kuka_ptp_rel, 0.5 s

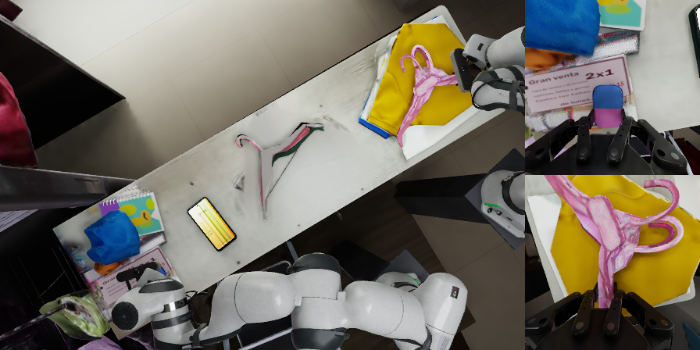R joints -2 -3 -18 -159 10 158 -93, 370 -364 60, 6 7 -100, 89 -45 2, 33. L joints 25 56 29 -74 -28 123 82, 522 769 22, 0 -1 -100, -40 -91 1, 56. Camera 514 331 1472, 3 -3 -100, -68 -74 0

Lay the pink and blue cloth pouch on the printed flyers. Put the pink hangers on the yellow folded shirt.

R: PTP_REL {A1 0.03, A2 0.10, A3 0.01, A4 0.05, A5 0.09, A6 0.02, A7 -0.05}
R: GRIP(0.3)
L: PTP_REL {A1 0.00, A2 0.00, A3 0.00, A4 0.00, A5 0.00, A6 0.07, A7 0.00}
L: GRIP(16.1)
